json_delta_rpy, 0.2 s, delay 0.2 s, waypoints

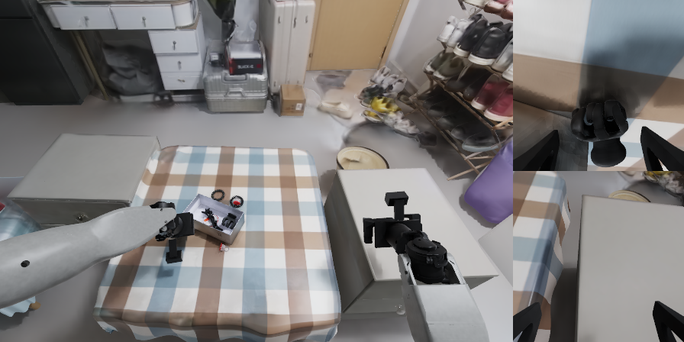R 537 -294 186, 81 -8 -58, 1 -99 15, 89. L 577 304 41, 37 7 -93, -19 98 0, 65. Base. Camera 157 57 783, 68 0 -73, 1 -100 2

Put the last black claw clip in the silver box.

{"right": {"position": {"x": 0.3, "y": 0.0, "z": 0.0}, "rotation": {"roll": 0.1, "pitch": 0.3, "yaw": 0.0}}, "left": {"position": {"x": -2.2, "y": -1.4, "z": -12.3}, "rotation": {"roll": 0.1, "pitch": 0.2, "yaw": 0.1}, "grip": 0.74}, "base": {"forward": -0.1, "left": 0.0, "turn_left": 0.0}}
